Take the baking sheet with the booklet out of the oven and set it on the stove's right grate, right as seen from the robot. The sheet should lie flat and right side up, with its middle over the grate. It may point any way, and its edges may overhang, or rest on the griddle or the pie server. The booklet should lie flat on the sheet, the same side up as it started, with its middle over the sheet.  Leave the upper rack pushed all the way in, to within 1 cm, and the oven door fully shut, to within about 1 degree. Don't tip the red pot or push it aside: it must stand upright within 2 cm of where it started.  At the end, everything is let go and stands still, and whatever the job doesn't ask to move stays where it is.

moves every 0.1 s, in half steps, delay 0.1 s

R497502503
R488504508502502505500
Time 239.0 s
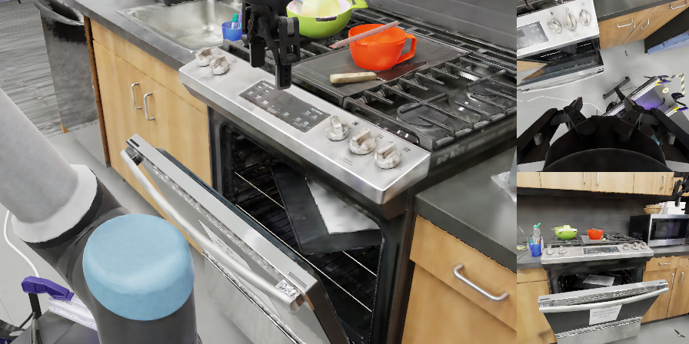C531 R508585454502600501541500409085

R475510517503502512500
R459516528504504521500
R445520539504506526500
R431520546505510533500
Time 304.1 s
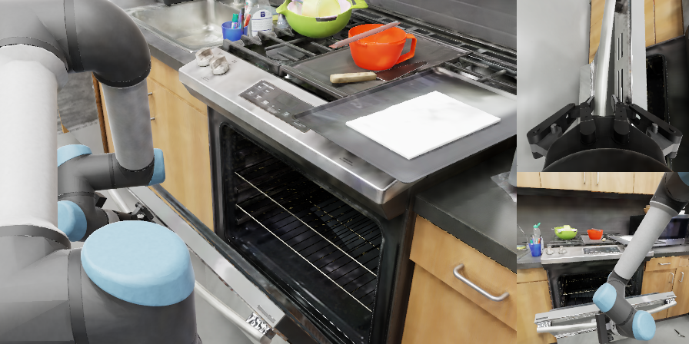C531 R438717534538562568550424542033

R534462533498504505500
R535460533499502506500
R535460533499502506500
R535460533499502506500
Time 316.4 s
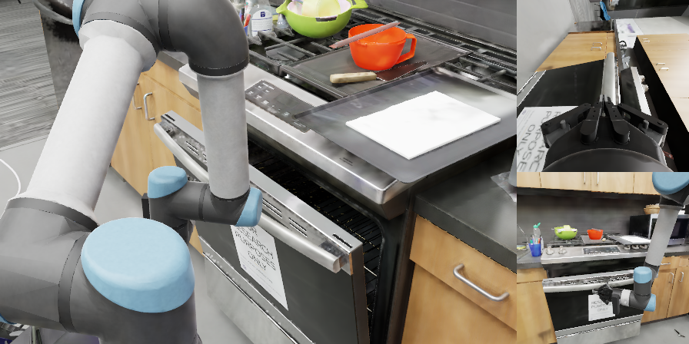C531 R462693553504509600500400509001

R508490508
R509490510
R507488510
R509488510
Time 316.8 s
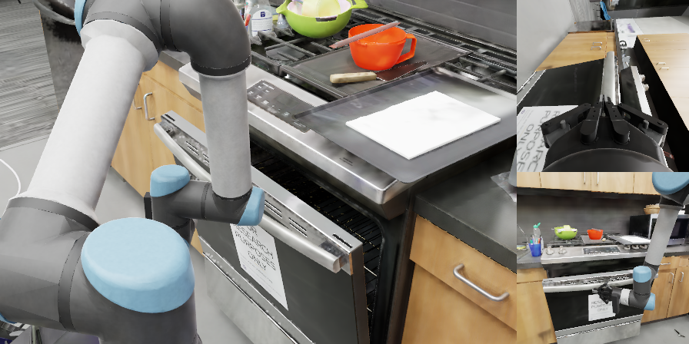C531 R463693553504509599500400509001

R509488510
R509488510
R510486511
R512484512
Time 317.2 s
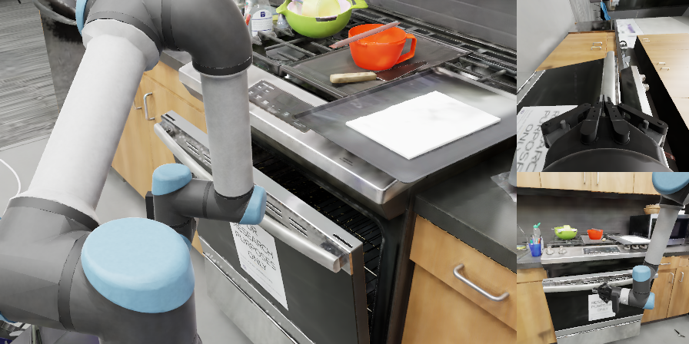C531 R463693554504509599500400509001

R514484513
R517482516
R517482516
R519482517
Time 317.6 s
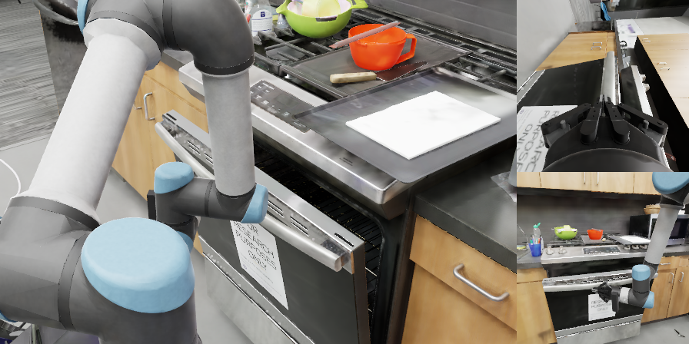C531 R464692555504510599500400510001

R519482517
R520482518
R520482518
R520482518
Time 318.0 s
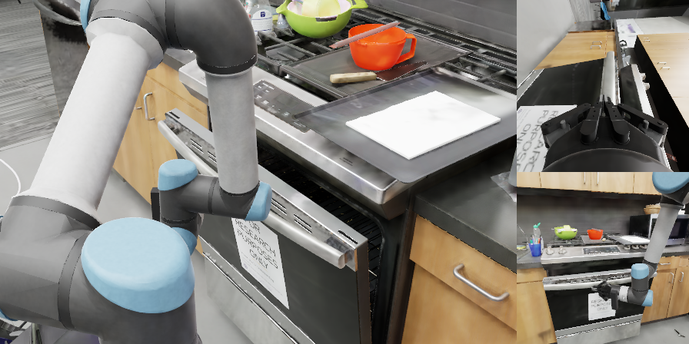C531 R466692556504510599500400510001

R520482518
R520482518
R520482518
R520482518
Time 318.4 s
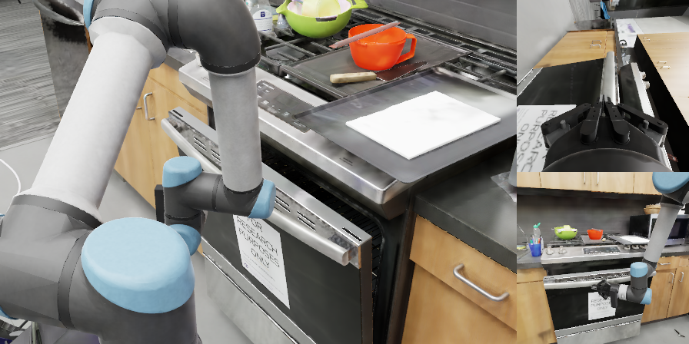C531 R468691558504509599500400509001

R520482518
R521482516
R521482516
R521482516
